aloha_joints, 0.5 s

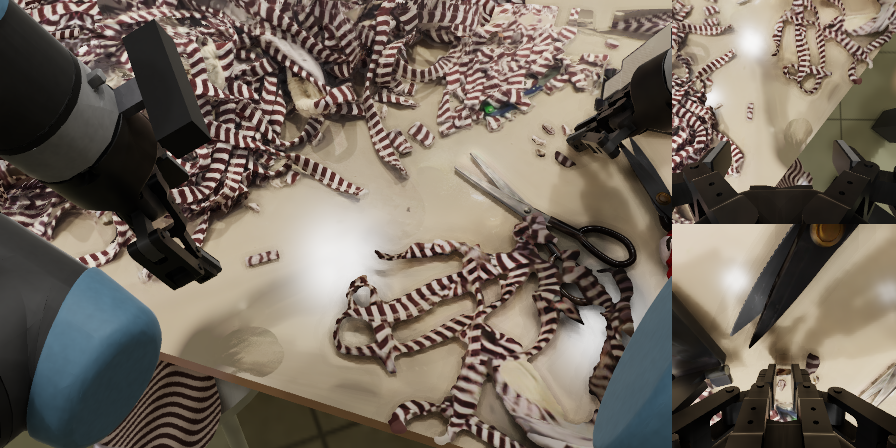R joints -187 -41 74 -128 -63 103, 794 -95 30, 14 45 -88, -95 31 1, 13. L joints -194 -99 126 -135 -103 34, 457 213 208, 23 -29 -93, -78 -63 1, 85. Camera 163 -2 768, 50 16 -85, 31 -95 0
[-3.393, -1.724, 2.200, -2.351, -1.792, 0.602, 1.00, -3.256, -0.724, 1.289, -2.233, -1.092, 1.791, 0.15]

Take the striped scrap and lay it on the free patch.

[-3.428, -1.834, 2.178, -2.157, -1.725, 0.541, 1.00, -3.255, -0.725, 1.293, -2.241, -1.093, 1.801, 0.28]
